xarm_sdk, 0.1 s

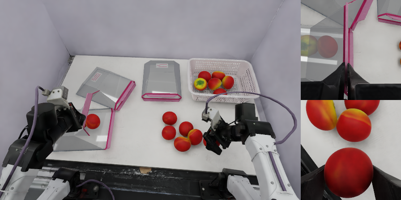R 172 -261 110, 34 49 -81, 80 -60 -2, 69. L 220 252 232, 86 -14 -49, -1 -97 26, 3. Camera -129 -27 838, 57 3 -82, 1 -100 -3
right.set_servo_cartesian([172.1, -260.5, 110.2, -178.4, -36.2, 52.5])
right.set_gripper_position(647)
left.set_servo_cartesian([220.1, 252.2, 232.2, 152.2, -56.1, 23.0])
left.set_gripper_position(31)

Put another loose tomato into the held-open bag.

right.set_servo_cartesian([172.2, -256.1, 119.4, -178.1, -38.4, 52.8])
right.set_gripper_position(325)
left.set_servo_cartesian([220.1, 254.6, 231.7, 152.6, -56.3, 23.0])
left.set_gripper_position(0)
